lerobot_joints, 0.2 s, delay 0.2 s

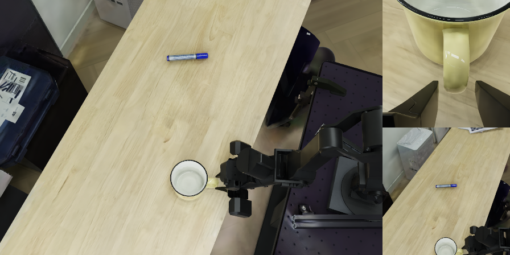R joints 12 111 24 41 -3 -2, 340 80 49, 66 18 -73, 27 -96 0, 28. Camera 335 333 1057, 12 -35 -93, -95 -32 0
{"j1.pos": 12.0, "j2.pos": 111.5, "j3.pos": 23.6, "j4.pos": 41.1, "j5.pos": -2.6, "j6.pos": -2.5, "grip.pos": 32}

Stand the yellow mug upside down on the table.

{"j1.pos": 12.3, "j2.pos": 114.5, "j3.pos": 25.2, "j4.pos": 42.4, "j5.pos": -2.5, "j6.pos": -2.5, "grip.pos": 19}
